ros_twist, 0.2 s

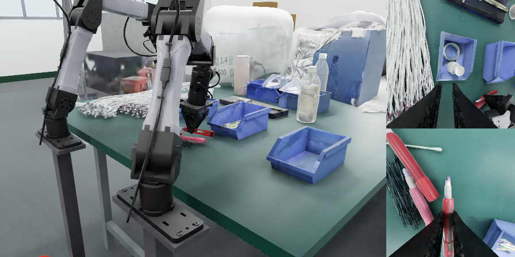R 325 -1 34, -6 17 -98, 96 27 -1, 15. L 461 242 157, 33 -27 -90, 5 -95 31, 21. Camera -289 -683 357, 63 70 -33, 74 -67 0

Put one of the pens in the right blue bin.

right_twist: {linear: {x: 0.002, y: -0.001, z: 0.063}, angular: {x: 0.00, y: 0.00, z: 0.00}}
right_gripper: {position: 0.011}
left_twist: {linear: {x: 0.000, y: 0.000, z: 0.000}, angular: {x: 0.00, y: 0.00, z: 0.00}}
left_gripper: {position: 0.022}
